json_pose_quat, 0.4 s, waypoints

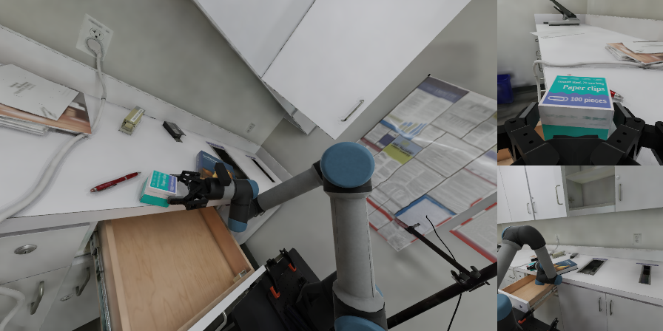R 538 429 39, 29 92 -27, 95 -31 0, 85. Camera 238 690 356, 46 -84 -29, -59 -54 60
{"arm": {"position": [0.538, 0.429, 0.039], "rotation": [0.357, -0.645, -0.469, -0.487], "gripper": 0.085}}

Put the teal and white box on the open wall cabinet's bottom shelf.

{"arm": {"position": [0.540, 0.431, 0.039], "rotation": [0.355, -0.646, -0.467, -0.488], "gripper": 0.045}}
